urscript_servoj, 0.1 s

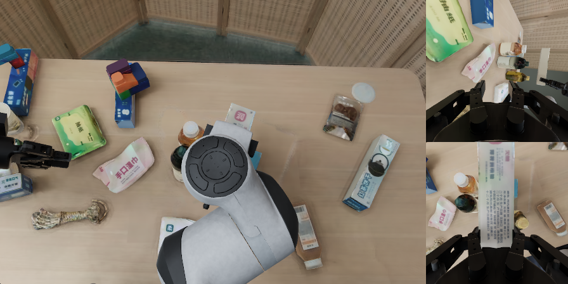R joints 14 -35 32 -160 11 137 7, 292 -8 241, 21 -4 -98, -29 -96 -3, 50. L joints 28 20 16 -132 -47 93 26, 356 370 136, 6 -89 -45, 4 -45 89, 45. Camera 112 12 895, 38 -1 -92, 5 -100 3
servoj([0.2487, -0.6079, 0.5593, -2.7999, 0.1991, 2.3967, 0.1192]) # right
rq_move(106) # right
servoj([0.4964, 0.3473, 0.2854, -2.3045, -0.8142, 1.6314, 0.4611]) # left
rq_move(119) # left

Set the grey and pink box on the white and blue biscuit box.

servoj([0.1911, -0.7665, 0.3815, -2.9488, 0.1618, 2.3451, -0.0493]) # right
rq_move(227) # right
